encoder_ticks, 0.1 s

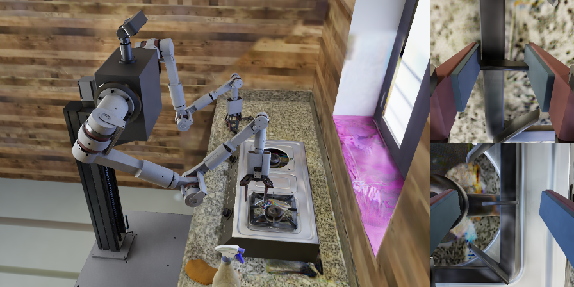R joints 147 -103 -99 -73 -25 134 89, 514 -232 185, -1 -33 -94, -100 0 1, 63. L joints -98 -91 75 -113 3 121 -103, 382 536 20, 0 0 -100, 87 50 0, 36. Camera 479 -1310 1176, -9 82 -56, 99 11 0
3717,876,920,1214,1762,3575,3057,63,930,1015,2902,758,2086,3425,877,36

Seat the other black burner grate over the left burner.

3717,876,920,1214,1762,3575,3057,64,926,1016,2903,763,2087,3427,875,0
